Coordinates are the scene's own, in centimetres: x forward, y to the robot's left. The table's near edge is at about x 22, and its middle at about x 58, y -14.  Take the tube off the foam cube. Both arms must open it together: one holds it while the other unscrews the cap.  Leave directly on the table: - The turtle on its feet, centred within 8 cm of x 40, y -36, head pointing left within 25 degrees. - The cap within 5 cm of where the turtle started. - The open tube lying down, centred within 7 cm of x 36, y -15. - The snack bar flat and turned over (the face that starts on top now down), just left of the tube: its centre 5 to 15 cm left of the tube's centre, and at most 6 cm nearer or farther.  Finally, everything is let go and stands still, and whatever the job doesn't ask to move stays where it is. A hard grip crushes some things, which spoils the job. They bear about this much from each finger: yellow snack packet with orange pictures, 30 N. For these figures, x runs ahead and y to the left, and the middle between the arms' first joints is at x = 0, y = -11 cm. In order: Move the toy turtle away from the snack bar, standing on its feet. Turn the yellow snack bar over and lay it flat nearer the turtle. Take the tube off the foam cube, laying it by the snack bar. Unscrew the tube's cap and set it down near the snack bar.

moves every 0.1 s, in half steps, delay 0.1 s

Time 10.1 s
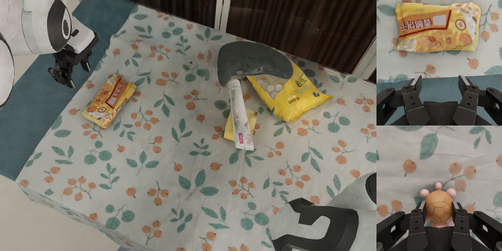C562 R577717289499600498462498407036e551561232 L426709397502600497453498412058e431576305

R501508517504504498525 L516562506
R501504517504504498525 L526540504
R501504517504504498525 L529522502
R502504514504504498518 L530512499
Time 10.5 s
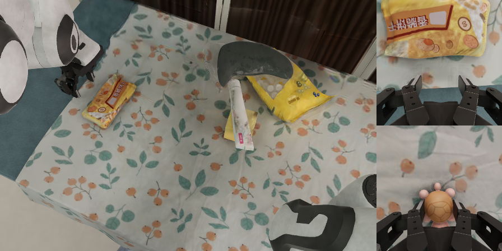C562 R577718290499600499462499408052e551562234 L429716396501600496452498412058e432579308

R501492511502504499509 L522510501
R499482507 L514508502
R499452503 L509506505
R497426499 L507506506
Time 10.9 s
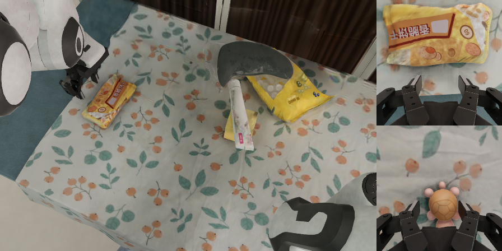C562 R578717291500600500460500408061e551561233 L431717396501600496452498413058e433579308

R496418495 L507506506
R497420493 L504506505
R499442487 L503506503
R498464481 L501504502
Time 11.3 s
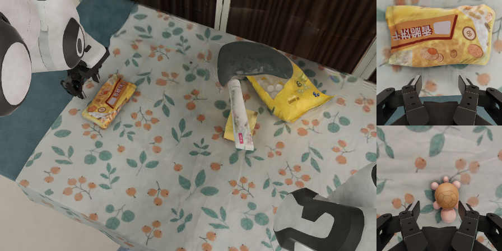C562 R578708294499600501460501408061e549559227 L432717396502600498452499412058e433579308

R498482477 L499504503
R498490477 L497504503
R498492477 L497502503
R499490478 L499502503
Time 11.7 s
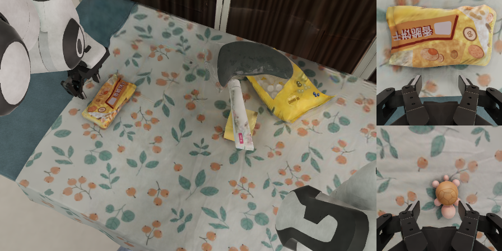C562 R578707293499600501460501408061e548558224 L431717396503600498453500412058e433579308

R499490483
R497490488
R498492495
R499496498
